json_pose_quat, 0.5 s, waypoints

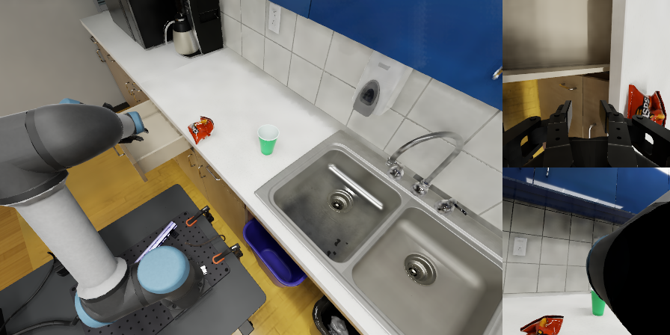R 177 594 267, 60 -1 -80, 80 0 60, 33. Camera 72 -271 1036, 37 45 -81, 77 -64 0
{"arm": {"position": [0.177, 0.594, 0.267], "rotation": [0.225, 0.671, 0.671, 0.220], "gripper": 0.033}}

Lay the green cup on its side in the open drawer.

{"arm": {"position": [0.333, 0.407, 0.343], "rotation": [0.118, 0.697, 0.697, 0.117]}}
